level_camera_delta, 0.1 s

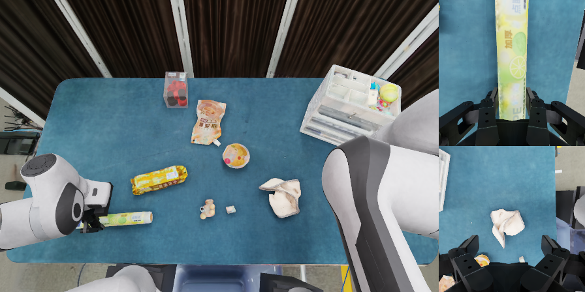R 277 556 131, -1 100 -2, -13 -3 -99, 85. L -374 824 72, 3 96 -26, 7 -26 -96, 35. Camera 861, 0 93 37, 100 0 0

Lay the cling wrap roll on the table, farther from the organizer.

R500500500500500500501 L490508508500500501466
